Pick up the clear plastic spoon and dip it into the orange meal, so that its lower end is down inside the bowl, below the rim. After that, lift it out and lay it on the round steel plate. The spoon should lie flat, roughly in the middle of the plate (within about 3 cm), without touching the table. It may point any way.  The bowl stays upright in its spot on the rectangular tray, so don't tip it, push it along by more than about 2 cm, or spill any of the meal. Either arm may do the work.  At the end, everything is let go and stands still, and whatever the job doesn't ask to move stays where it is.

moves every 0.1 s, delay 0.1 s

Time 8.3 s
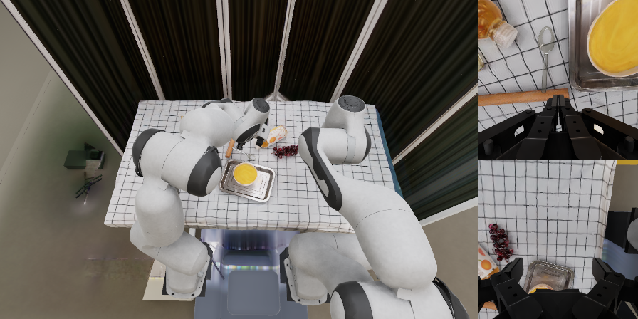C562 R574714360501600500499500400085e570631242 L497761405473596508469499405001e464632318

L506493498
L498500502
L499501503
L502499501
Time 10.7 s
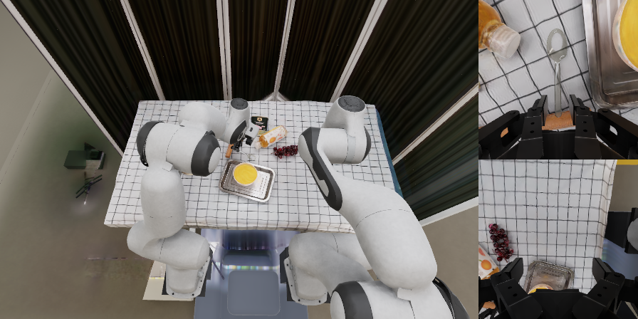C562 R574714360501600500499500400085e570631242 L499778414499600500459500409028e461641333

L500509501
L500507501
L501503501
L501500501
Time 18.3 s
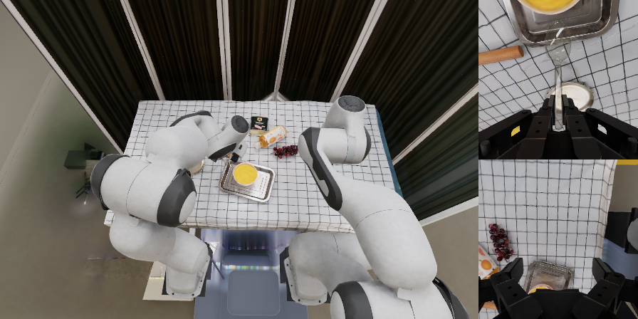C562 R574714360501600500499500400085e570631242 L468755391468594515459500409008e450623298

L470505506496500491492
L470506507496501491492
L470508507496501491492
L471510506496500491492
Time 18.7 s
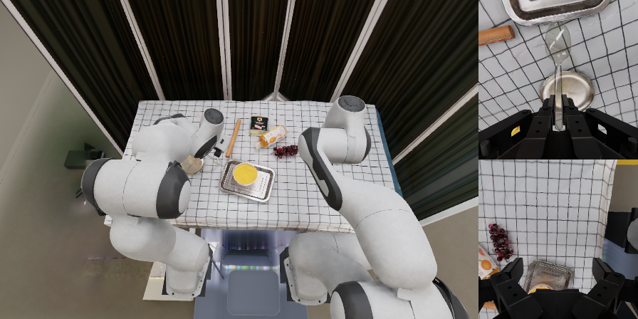C562 R574714360501600500499500400085e570631242 L455758394479597509459500409008e447624300

L472509508497500491492
L472510508497501491492
L472511508496501492492
L473514508496501492492
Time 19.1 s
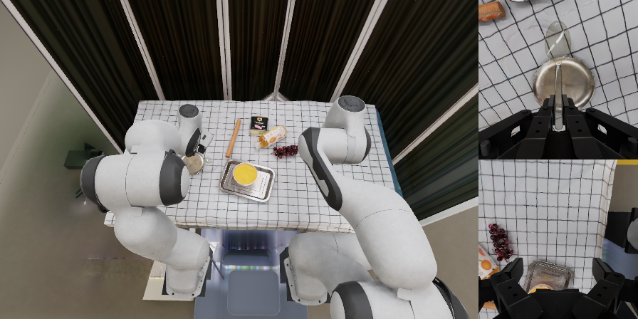C562 R574714360501600500499500400085e570631242 L442762397491600504459500409008e446625306

L474515508497500492492
L477520507497500492492
L479523506497501493492
L489526505498501494492
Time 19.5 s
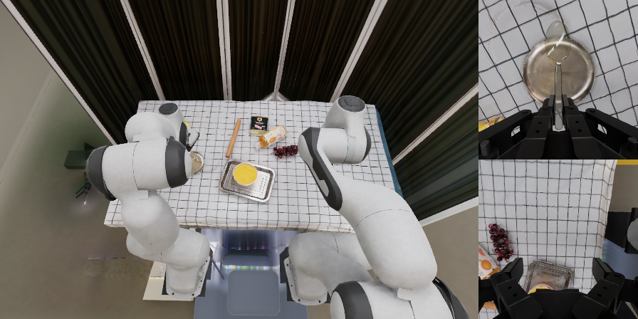C562 R574714360501600500499500400085e570631242 L431770400500600499459499409008e445629315

L497524504499500495492
L501518502499500496492
L501514502
L501511502
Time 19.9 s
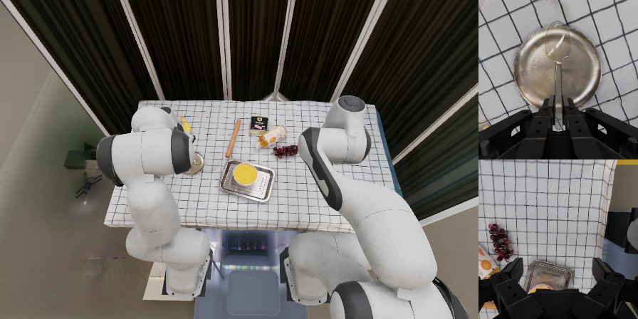C562 R574714360501600500499500400085e570631242 L429779401505600497459499409008e445633324

L503510500
L503509500
L502505500
L501505501
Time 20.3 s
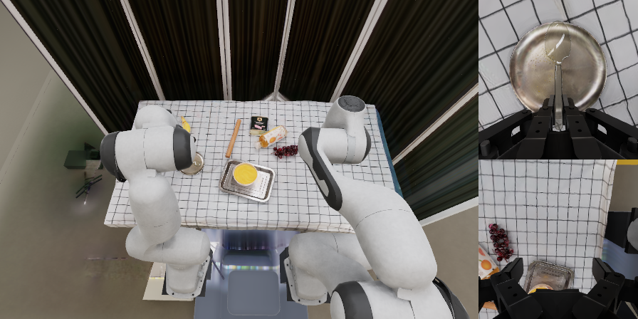C562 R574714360501600500499500400085e570631242 L430783400505600497459499409008e446635327

L502505501
L502507501
L502507501
L502503501
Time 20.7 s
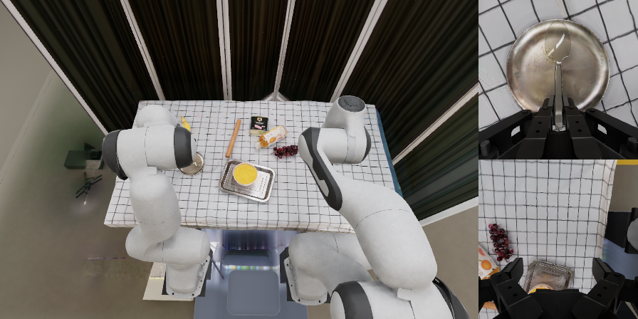C562 R574714360501600500499500400085e570631242 L430786400505600497459499409008e445636329

hold
L502498500
L502498500
L502498500
L502499499
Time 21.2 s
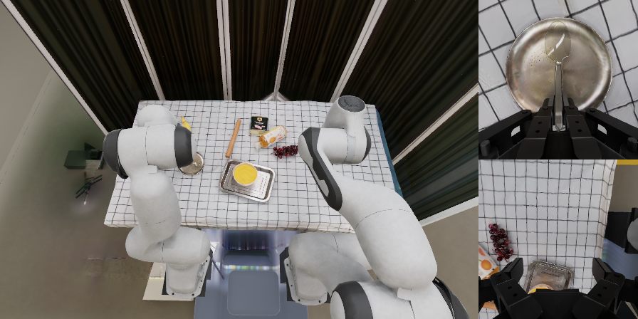C562 R574714360501600500499500400085e570631242 L430786401505600497459500409008e445636329

hold
hold
hold
hold
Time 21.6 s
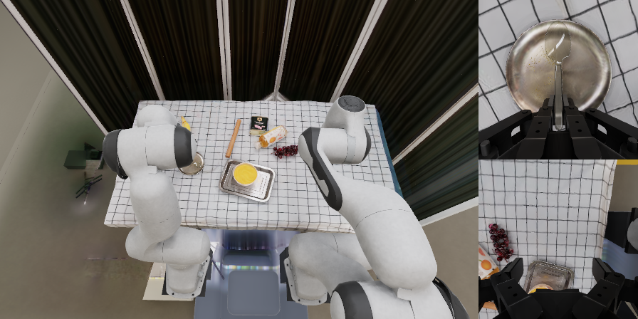C562 R574714360501600500499500400085e570631242 L430786400506600497459500409008e445636329

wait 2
L500500500500500500514
L500500500500500500514
L500499500500500500523
L500498500500500500514
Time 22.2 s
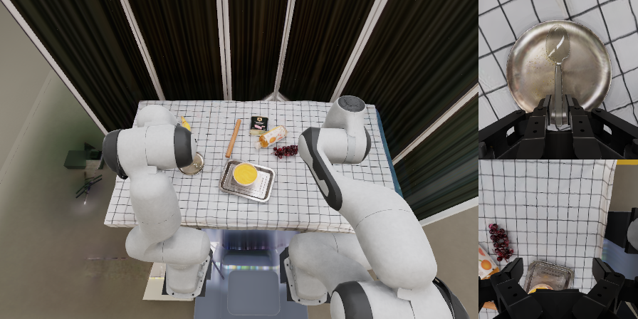C562 R574714360501600500499500400085e570631242 L430786400506600497459500409026e445636328

L500490500500500500516
L500483500500500500510
L499469499500500500530
L499461498499500500523
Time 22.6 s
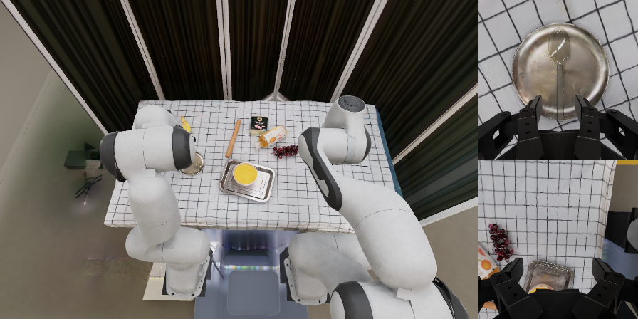C562 R574714360501600500499500400085e570631242 L430779401506600498459501409045e445633323

L500458498499500500540
L499459499499500501531
L499471499500500501522
L499479499499500501513
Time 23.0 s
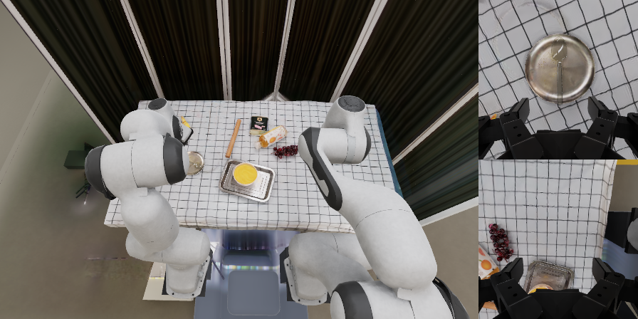C562 R574714360501600500499500400085e570631242 L430763401506600498458501409081e444628313

L500492499
L500498499
hold
hold
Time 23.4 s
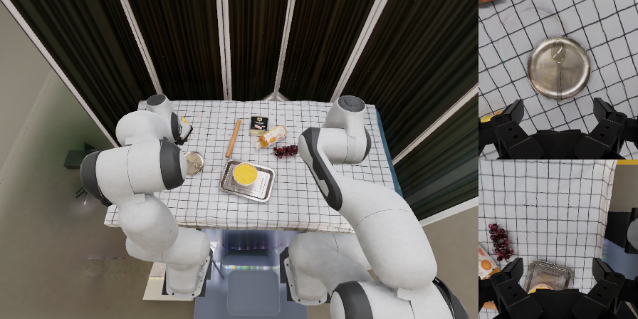C562 R574714360501600500499500400085e570631242 L430761401506600497458500409085e443627310

hold
hold
hold
hold
hold
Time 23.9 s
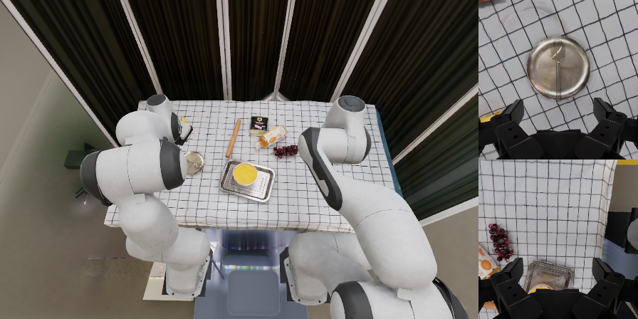C562 R574714360501600500499500400085e570631242 L430761400506600497458500409085e443627310

hold
hold
hold
hold
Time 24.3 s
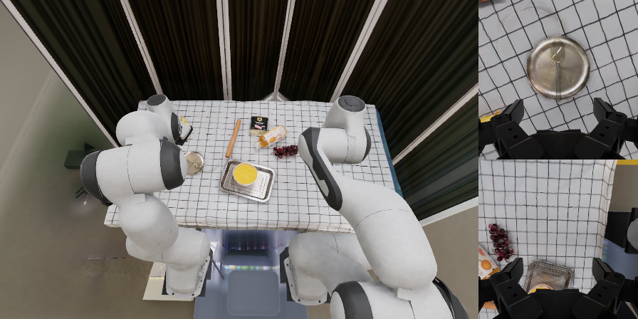C562 R574714360501600500499500400085e570631242 L430761400506600497458500409085e444627310

hold
hold
hold
hold
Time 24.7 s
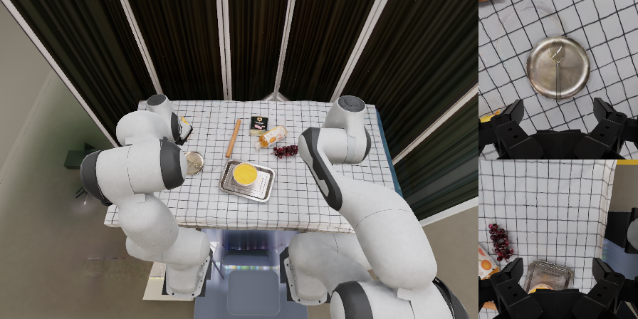C562 R574714360501600500499500400085e570631242 L430761401506600497458500409085e444627310

hold
hold
hold
hold
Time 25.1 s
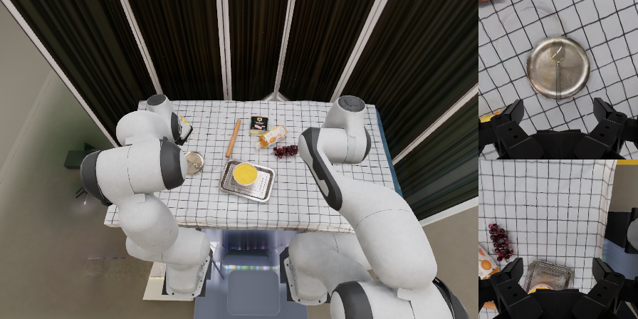C562 R574714360501600500499500400085e570631242 L430761401506600497458500409085e444627310

done
